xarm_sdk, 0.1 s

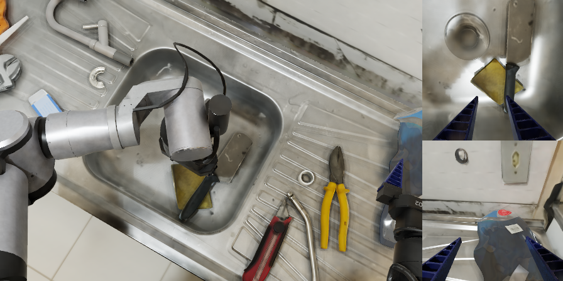R 533 -217 225, 95 15 -28, 15 -99 -4, 103. L 356 194 96, 0 0 -100, -4 -100 0, 46. Camera 185 45 1029, 25 14 -96, 49 -87 0
right.set_servo_cartesian([533.2, -216.6, 225.3, -172.3, -73.6, 1.2])
right.set_gripper_position(850)
left.set_servo_cartesian([355.8, 194.1, 96.4, 180.0, -0.1, -2.3])
left.set_gripper_position(375)

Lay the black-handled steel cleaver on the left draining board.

left.set_servo_cartesian([342.4, 149.9, 68.7, 180.1, -0.1, -4.8])
left.set_gripper_position(379)
